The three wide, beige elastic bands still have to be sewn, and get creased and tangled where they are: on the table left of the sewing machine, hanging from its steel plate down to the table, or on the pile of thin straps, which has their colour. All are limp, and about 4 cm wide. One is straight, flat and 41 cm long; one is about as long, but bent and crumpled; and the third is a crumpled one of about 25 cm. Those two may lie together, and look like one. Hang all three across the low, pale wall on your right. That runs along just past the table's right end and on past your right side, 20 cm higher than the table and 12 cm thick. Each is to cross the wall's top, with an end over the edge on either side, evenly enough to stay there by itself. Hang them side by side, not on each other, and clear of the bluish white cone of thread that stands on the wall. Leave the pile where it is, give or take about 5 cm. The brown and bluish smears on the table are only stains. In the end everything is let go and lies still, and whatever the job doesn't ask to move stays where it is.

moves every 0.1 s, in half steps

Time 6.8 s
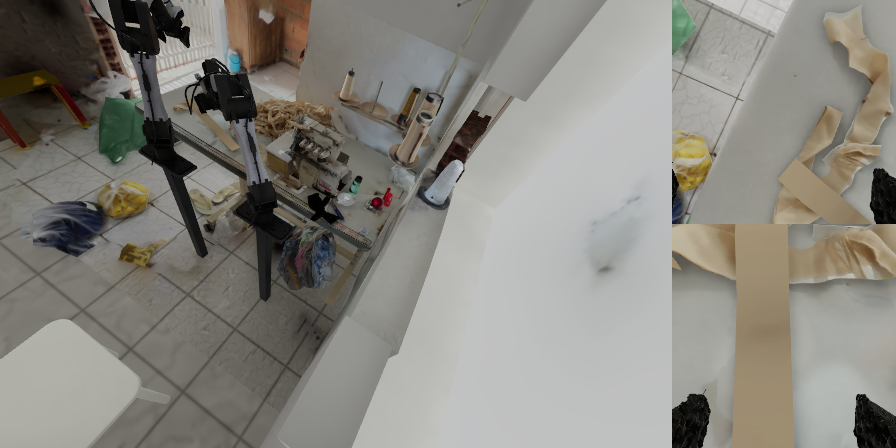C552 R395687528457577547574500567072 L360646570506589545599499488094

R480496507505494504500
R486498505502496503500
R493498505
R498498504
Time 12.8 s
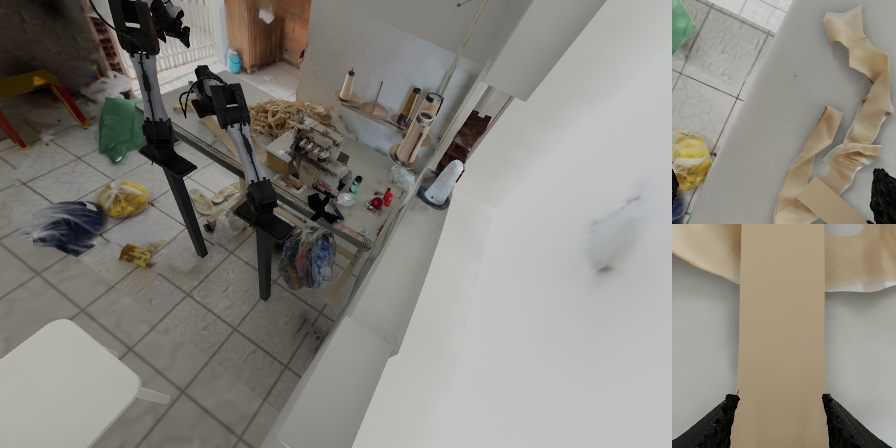C552 R389699530462584539573502568041 L360646570506589545599499488094

R500334493519496513500
R481336511527494520500
R466344524532492524500
R462350529533492526500
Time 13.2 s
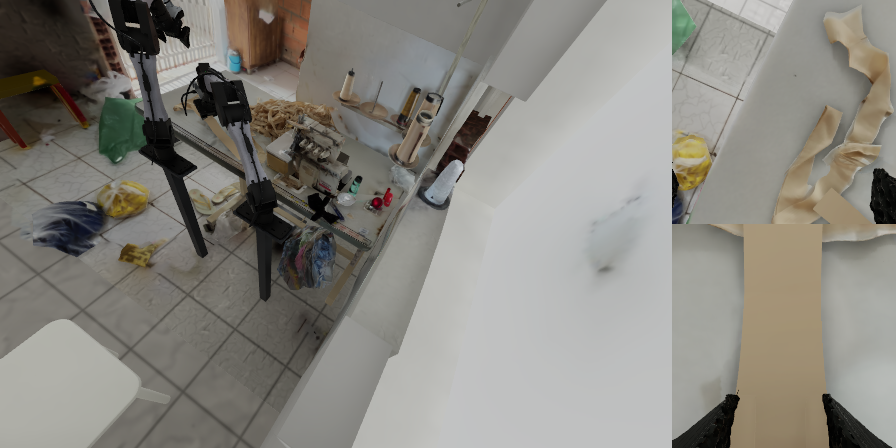C552 R393697526466587535574502568041 L360646570506589545599499488094

R461350532534492527500
R458348534537492528500
R461352535536492526500
R478332521536494523500
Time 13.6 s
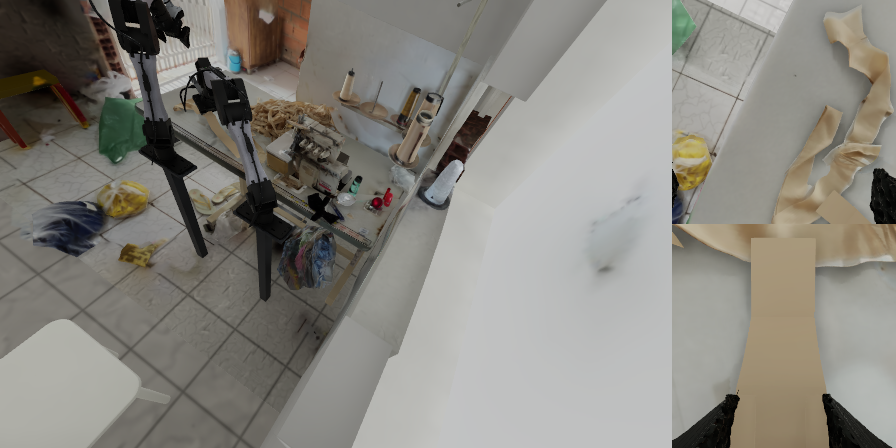C552 R392689527463585539573500568041 L360646570506589545599499488094

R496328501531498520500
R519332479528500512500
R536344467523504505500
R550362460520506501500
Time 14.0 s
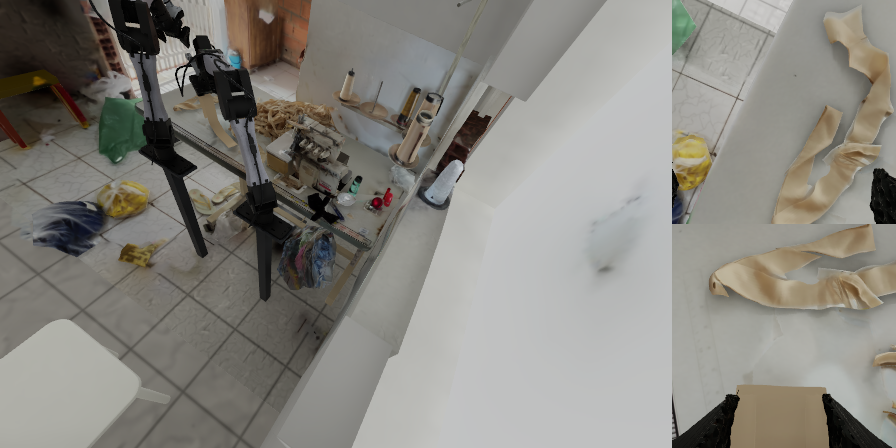C552 R395664522458577548573497569040 L360646570506589545599499488094

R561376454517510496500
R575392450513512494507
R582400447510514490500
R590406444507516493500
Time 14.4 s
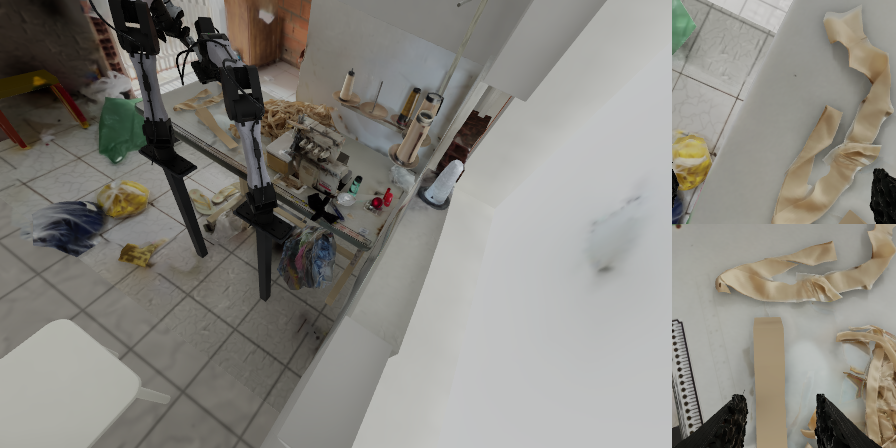C552 R405646513462575554575491565036 L360646570506589545599499488094

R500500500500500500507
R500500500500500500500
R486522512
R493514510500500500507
